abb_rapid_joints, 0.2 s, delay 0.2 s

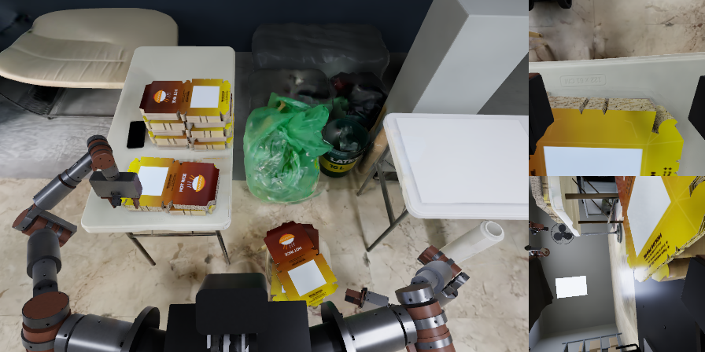R joints -73 45 -30 -50 56 -85 85, 188 -427 -175, 38 91 -17, -7 -16 -99, 72. L joints -143 -49 131 -103 -77 120 122, 455 431 162, -19 1 -98, 5 100 0, 72. Camera -89 -33 1169, 55 -4 -84, -3 -100 2
T_ROB_R: MoveAbsJ [-73.5,45.1,-30.4,-50.0,56.5,-84.6,85.3], vmax, fine, tool0;
T_ROB_R: g_MoveTo 71.7;
T_ROB_L: MoveAbsJ [-142.6,-49.0,131.2,-102.9,-76.6,119.9,121.6], vmax, fine, tool0;
T_ROB_L: g_MoveTo 72.0;

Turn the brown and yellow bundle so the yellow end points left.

T_ROB_R: g_MoveTo 72.0;
T_ROB_L: MoveAbsJ [-145.8,-48.8,130.2,-103.8,-79.8,122.5,119.6], vmax, fine, tool0;
